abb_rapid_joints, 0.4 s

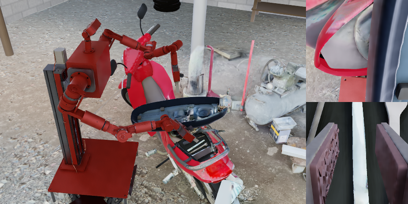R joints 150 -93 -121 -36 28 48 -12, 660 -111 675, 64 29 -71, 49 -87 9, 23. L joints -151 -78 -59 71 -35 -113 145, 522 268 819, 13 -1 -99, 14 -99 3, 85. Camera 548 -1556 1937, -9 82 -56, 99 11 0
T_ROB_R: MoveAbsJ [149.5,-93.2,-121.3,-36.4,28.3,47.8,-11.9], vmax, fine, tool0;
T_ROB_R: g_MoveTo 23.5;
T_ROB_L: MoveAbsJ [-150.9,-78.3,-59.1,71.1,-34.8,-113.5,145.4], vmax, fine, tool0;
T_ROB_L: g_MoveTo 84.8;

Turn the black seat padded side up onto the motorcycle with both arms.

T_ROB_R: MoveAbsJ [149.0,-91.9,-120.8,-42.7,26.7,53.4,-9.3], vmax, fine, tool0;
T_ROB_R: g_MoveTo 24.3;
T_ROB_L: MoveAbsJ [-150.4,-78.5,-59.5,71.5,-34.6,-113.8,145.4], vmax, fine, tool0;
T_ROB_L: g_MoveTo 85.0;
